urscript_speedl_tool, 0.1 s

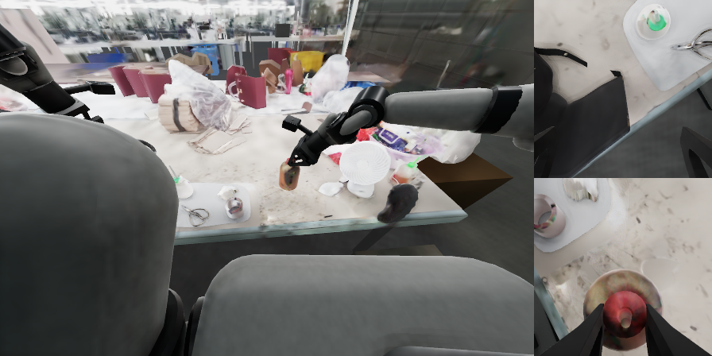R 84 335 408, -53 81 25, 43 1 90, 28. L -450 233 381, 10 98 16, 82 2 -58, 88. Base. Camera 532, 0 71 70, 100 0 0

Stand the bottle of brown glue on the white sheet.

speedl(in_tool([0.200, -0.066, 0.116, -0.03, 0.03, -0.04]), a=5) # right
rq_move(255) # right
speedl(in_tool([0.000, 0.000, 0.000, 0.00, 0.00, 0.00]), a=5) # left
rq_move(4) # left
set_base([0.000, 0.000, 0.00])
